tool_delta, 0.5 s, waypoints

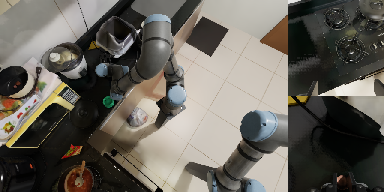R -264 1054 620, -4 82 57, 100 0 8, 21. L 262 669 -449, -41 89 -22, -56 -5 83, 88. Camera 1072, 0 94 33, 100 0 0

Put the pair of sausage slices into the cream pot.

R583499348500500500501
